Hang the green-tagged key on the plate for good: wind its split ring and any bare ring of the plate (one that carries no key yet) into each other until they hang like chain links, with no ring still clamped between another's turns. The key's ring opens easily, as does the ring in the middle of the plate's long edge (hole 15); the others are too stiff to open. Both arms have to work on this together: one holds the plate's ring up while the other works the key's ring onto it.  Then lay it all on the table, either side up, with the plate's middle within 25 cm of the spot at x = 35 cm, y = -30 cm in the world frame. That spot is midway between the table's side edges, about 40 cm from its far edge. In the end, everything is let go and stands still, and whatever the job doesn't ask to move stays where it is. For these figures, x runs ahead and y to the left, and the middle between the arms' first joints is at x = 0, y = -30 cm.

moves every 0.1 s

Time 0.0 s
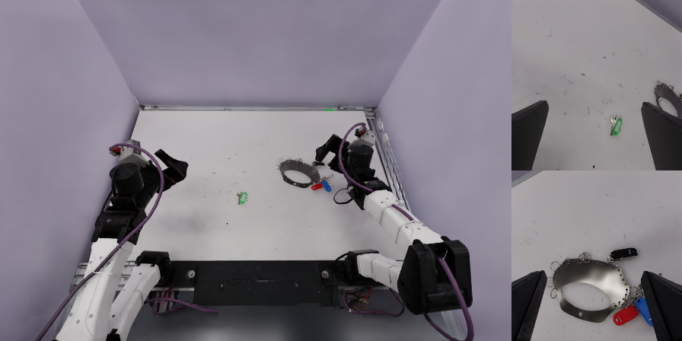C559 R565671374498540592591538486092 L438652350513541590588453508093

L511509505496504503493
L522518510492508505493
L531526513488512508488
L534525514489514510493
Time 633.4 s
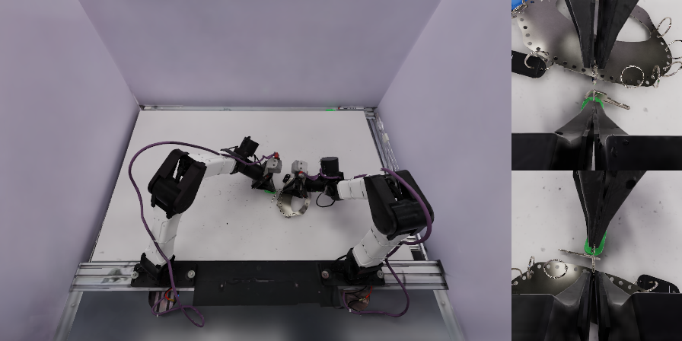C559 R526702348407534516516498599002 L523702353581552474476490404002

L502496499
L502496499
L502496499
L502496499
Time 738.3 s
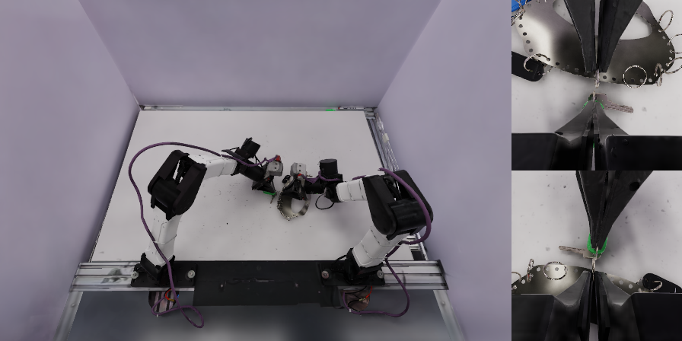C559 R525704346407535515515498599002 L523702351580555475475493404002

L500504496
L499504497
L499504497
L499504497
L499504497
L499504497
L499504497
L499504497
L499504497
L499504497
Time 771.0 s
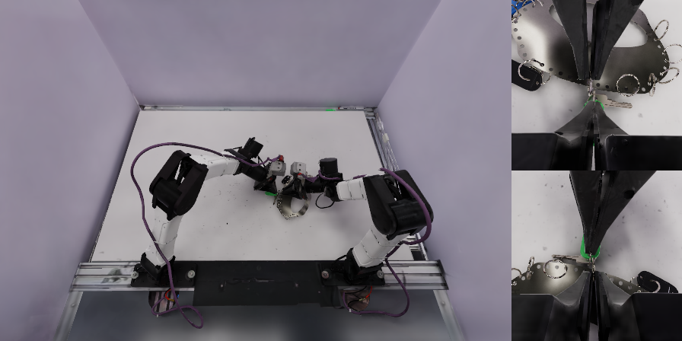C559 R526703347408535515515497599002 L525702350579556473474490404002

L500499505
L501498504
R500501498 L501498504
R500501498 L501498504
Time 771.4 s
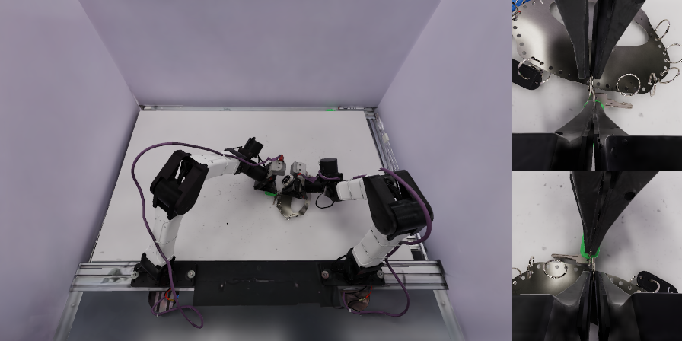C559 R526703347408535516515497599002 L525702351578556473474489404002

R500501498 L501498504
L501498504
R500501498 L501498504
L501498504
R500501498 L500498503
R500501498 L500498503
R500501498 L500498503
R500501498 L500498503
R500501498 L500498503
L500498502
L500498502
L500499502
L501499502
L500499502
L501499502
L501499502
L501499502
L500499502
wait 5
L497500500
L494501499
L489503500
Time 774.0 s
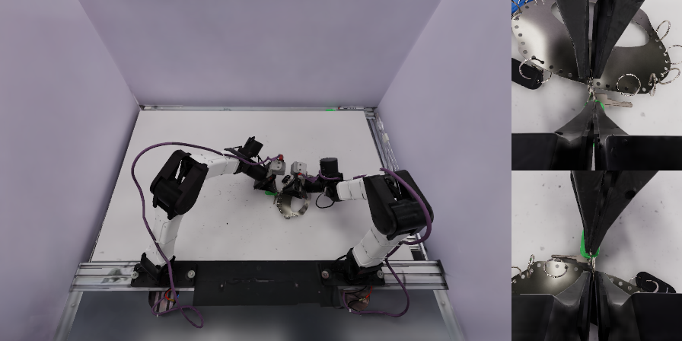C559 R526703348408535516516496599002 L525702351579555473474490404002

L486505500
R500501498 L487505500
R499499499499500502499 L491502496499501497499
R499493510505502504499 L498502478493504494499
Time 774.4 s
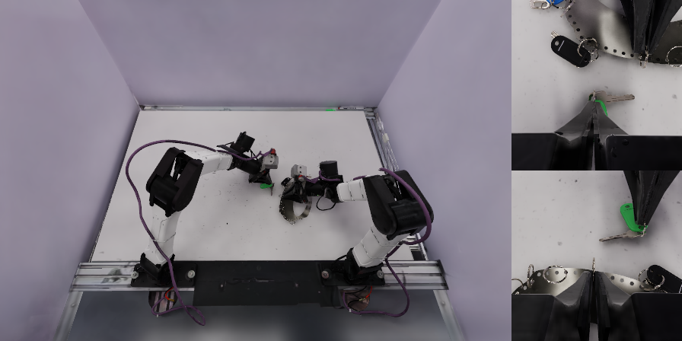C559 R526705343407535511513504599002 L520702361582555483480500402002

R499490515508502505499 L503502467489507491499
R499490517509503506499 L505501462487508489499
R499488520510503507499 L504498464486507487499
R500488520510503507499 L504497464485507487499
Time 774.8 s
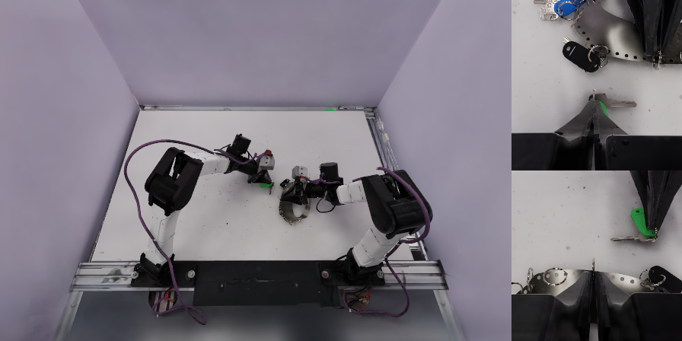C559 R525704341405530510512506599002 L520702361587547484479505402002

R501487521510504508499 L505497463484508486499
R501486522511504508499 L506495464484509486499
R501486522511504507499 L506496464484509486499
R501485522512504507499 L505500463483509486499
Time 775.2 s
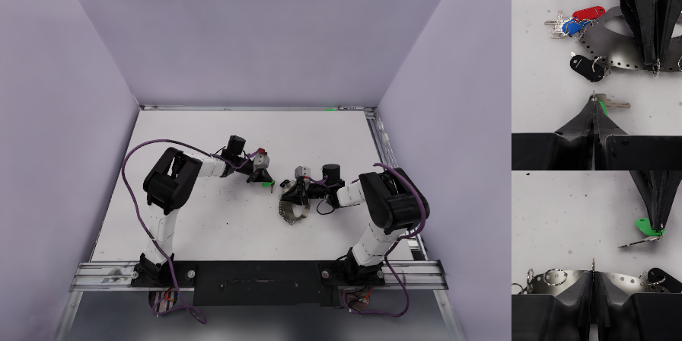C559 R525703341403524510512507599002 L520698362593534484480508402002

R501485522512504507499 L504504462482509487499
R501486522512504507499 L504507462482510488499
R502486522511504507499 L504507464483510488499
R502485521511505508499 L503505465484511488499
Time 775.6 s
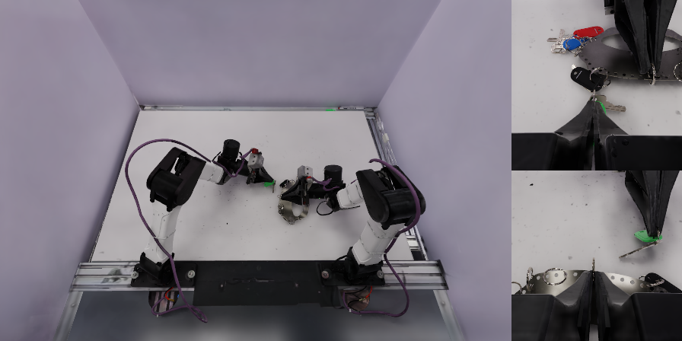C559 R524702341402517510512507599002 L520697361597519483481508402002

R502486521511505506499 L503506466485510492499
R502487520511505504499 L502507466485510497499
R502488521510505502499 L502508466486510501499
R502490520510505501499 L502511467486510503499
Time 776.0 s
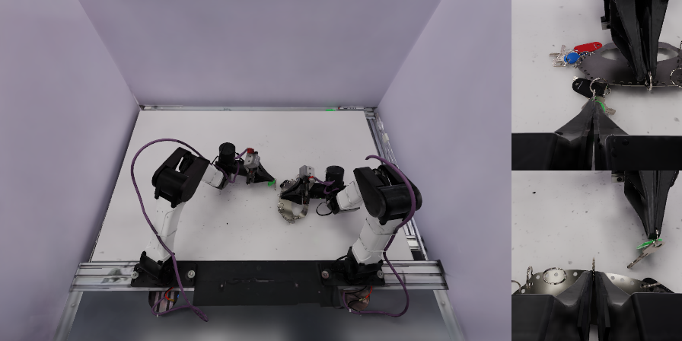C559 R524700342401513510511506599002 L520694361598511481480510403002

R503491520510506500499 L501515467485509505499
R503492520510506500499 L501517467485509505499
R503493519509506500499 L501517470486507505499
R502494517508505499499 L501514478489505504499
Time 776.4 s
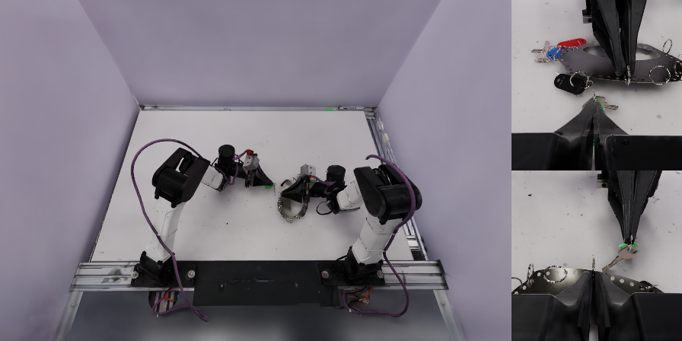C559 R525699344401512512513503599002 L519696356596511476475502403002

R501496514506504499499 L503510485492504503499
R501496510505503499499 L503507492495502502499
R500496508504501500499 L501504498
R500496506503501500499
